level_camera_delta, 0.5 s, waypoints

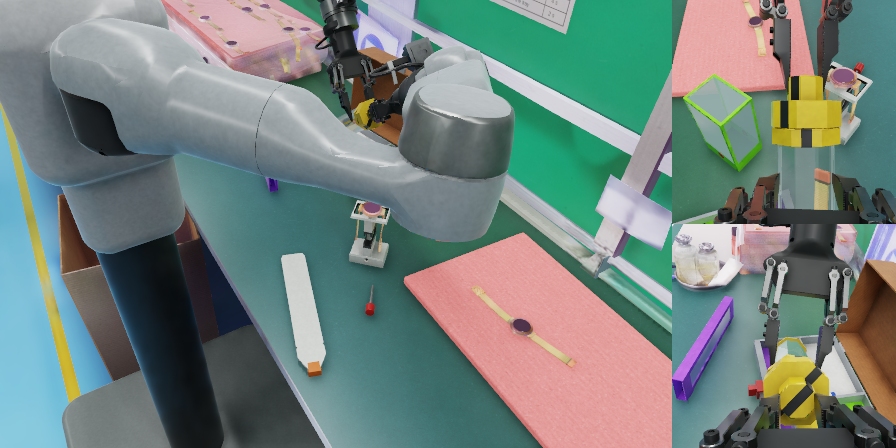R 80 540 952, -30 59 75, 88 -13 45, 28. L 54 580 1018, 25 75 -61, -93 0 -37, 45. Camera 793, 0 66 76, 100 0 0

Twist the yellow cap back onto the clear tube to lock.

R499501500475550563485 L500499499500500500485
